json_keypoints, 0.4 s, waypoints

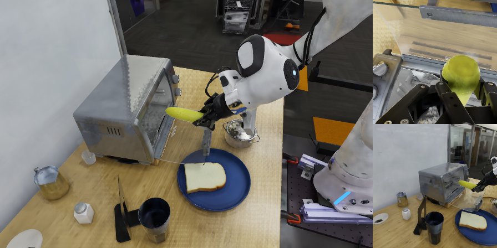R 498 -9 148, 66 -18 -73, -3 96 -26, 37. Camera 365 550 653, 22 -70 -68, -95 -30 0
{"arm": {"points": [418.3, 12.4, 235.5, 498.9, -36.1, 155.8, 497.3, 18.5, 141.0]}}

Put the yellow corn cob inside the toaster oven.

{"arm": {"points": [553.9, 17.0, 217.6, 641.5, -10.7, 139.8, 640.9, 8.7, 134.9]}}
